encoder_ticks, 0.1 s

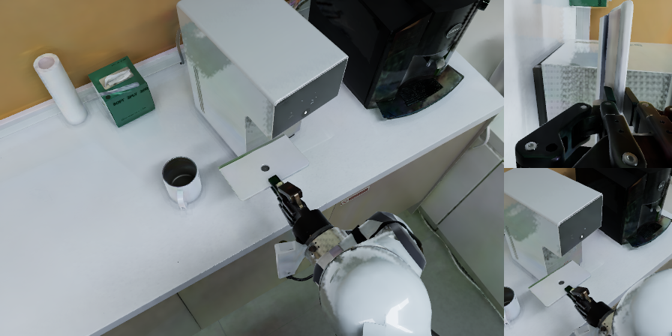R joints -21 7 -19 -152 133 111 -75, 508 -224 145, 99 7 -14, 14 1 99, 11. Camera 155 26 1019, 41 -23 -88, -48 -88 0
1805,2125,1837,314,3565,3316,1200,11

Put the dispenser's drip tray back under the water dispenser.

1778,2205,1815,377,3511,3288,1226,0
